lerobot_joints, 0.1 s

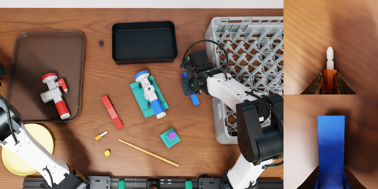R joints 17 110 63 -26 1 0, 379 -148 20, 29 7 -95, 28 -96 2, 23. L joints 43 138 93 -1 4 4, 449 657 19, 56 43 -71, 61 -79 0, 13. Camera 29 38 898, 34 1 -94, 1 -100 0
{"right_j1.pos": 16.9, "right_j2.pos": 109.6, "right_j3.pos": 62.6, "right_j4.pos": -25.5, "right_j5.pos": 1.2, "right_j6.pos": -0.3, "right_grip.pos": 25, "left_j1.pos": 42.6, "left_j2.pos": 138.0, "left_j3.pos": 93.3, "left_j4.pos": -1.1, "left_j5.pos": 4.3, "left_j6.pos": 3.6, "left_grip.pos": 15}

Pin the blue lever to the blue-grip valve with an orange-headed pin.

{"right_j1.pos": 18.6, "right_j2.pos": 104.2, "right_j3.pos": 67.7, "right_j4.pos": -33.1, "right_j5.pos": 1.5, "right_j6.pos": 1.0, "right_grip.pos": 14, "left_j1.pos": 42.4, "left_j2.pos": 130.9, "left_j3.pos": 92.1, "left_j4.pos": -7.6, "left_j5.pos": 6.8, "left_j6.pos": 5.6, "left_grip.pos": 0}
